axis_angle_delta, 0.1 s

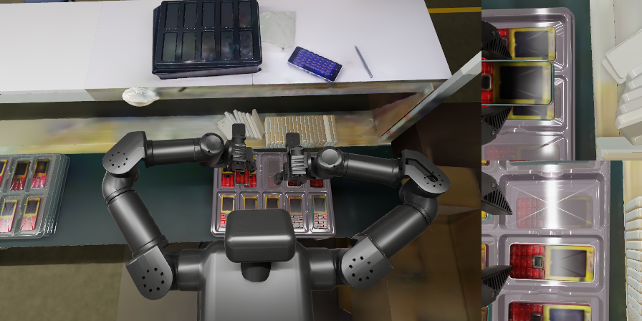R 306 -163 119, 0 0 -100, -3 -100 0, 68. L 367 20 119, 0 0 -100, -4 -100 0, 60. Camera 29 32 1144, 35 -1 -94, -3 -100 -1

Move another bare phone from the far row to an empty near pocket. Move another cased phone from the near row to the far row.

right position: 1.5 -3.4 0.1; rotation: -0.07 -0.47 -0.88 0.8; gripper: 6.8
left position: 0.0 -3.2 0.1; rotation: 0.38 0.13 -0.92 0.1; gripper: 4.3
